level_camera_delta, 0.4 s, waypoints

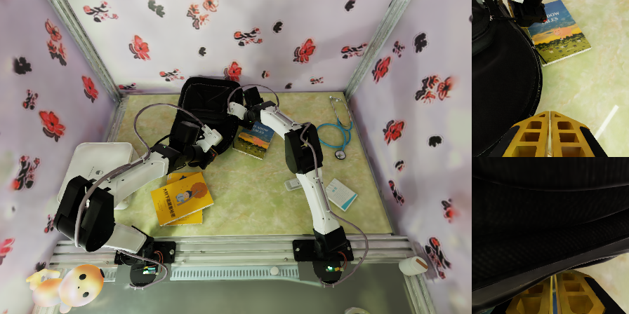R 34 826 684, -33 82 47, 37 -35 86, 0. L -83 727 443, 51 73 46, 68 -1 -73, 0. Camera 846, 0 86 51, 100 0 0

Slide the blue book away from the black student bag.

R516522484481523499500 L500499501500500500500
